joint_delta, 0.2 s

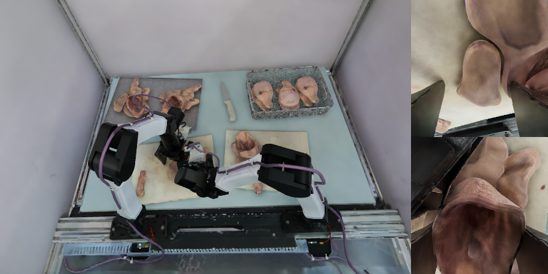R joints 76 116 65 -2 45 46, 213 101 28, 79 24 -56, 26 -96 -4, 76. L joints -23 105 63 -50 4 2, 246 188 23, -3 -7 -100, -41 -91 8, 76. Camera -200 16 931, 53 4 -85, -2 -100 -6

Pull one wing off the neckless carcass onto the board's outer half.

R492509491459499496477 L500500500500500500460
